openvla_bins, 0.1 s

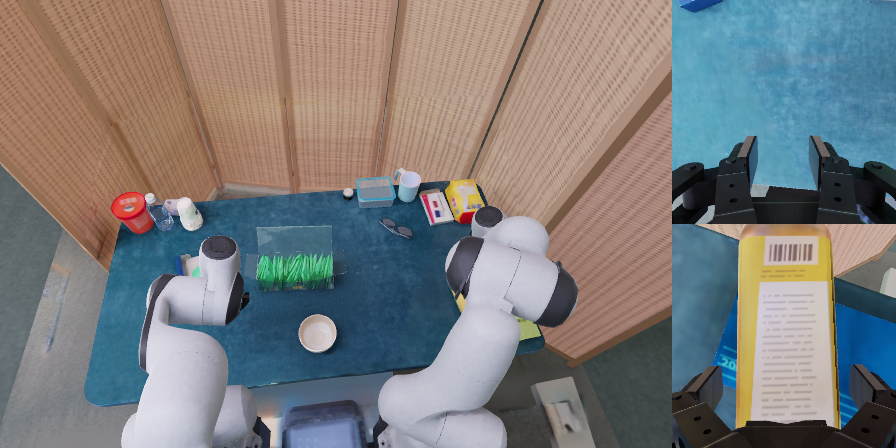R 507 105 1334, 32 38 87, 47 73 -49, 85. L -305 234 1077, -20 57 80, 97 1 23, 36. Camera 1228, 2 -57 -82

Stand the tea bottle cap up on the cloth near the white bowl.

128 128 128 128 128 128 255 128 128 128 128 128 128 108
